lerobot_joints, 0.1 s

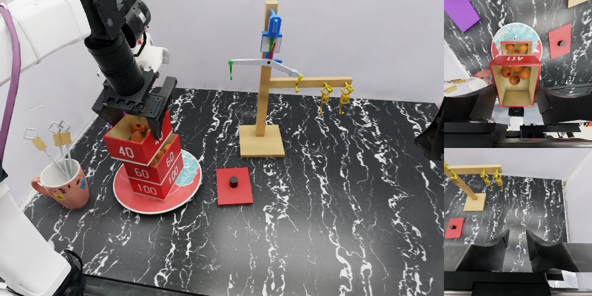R joints -4 55 41 -8 -12 -3, 334 -295 211, 92 13 -37, 14 -99 0, 42. L joints -10 91 93 -74 -1 -1, 306 254 200, 31 -4 -95, -14 -99 0, 82. Camera -106 12 552, 72 13 -68, 16 -99 -2
{"right_j1.pos": -3.7, "right_j2.pos": 55.3, "right_j3.pos": 40.7, "right_j4.pos": -7.8, "right_j5.pos": -11.6, "right_j6.pos": -3.1, "right_grip.pos": 47, "left_j1.pos": -9.9, "left_j2.pos": 90.7, "left_j3.pos": 93.0, "left_j4.pos": -73.6, "left_j5.pos": -1.4, "left_j6.pos": -1.2, "left_grip.pos": 91}

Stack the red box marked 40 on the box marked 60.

{"right_j1.pos": -3.7, "right_j2.pos": 55.3, "right_j3.pos": 40.7, "right_j4.pos": -7.8, "right_j5.pos": -11.6, "right_j6.pos": -3.1, "right_grip.pos": 47, "left_j1.pos": -10.0, "left_j2.pos": 91.4, "left_j3.pos": 93.4, "left_j4.pos": -73.3, "left_j5.pos": -1.4, "left_j6.pos": -1.2, "left_grip.pos": 74}
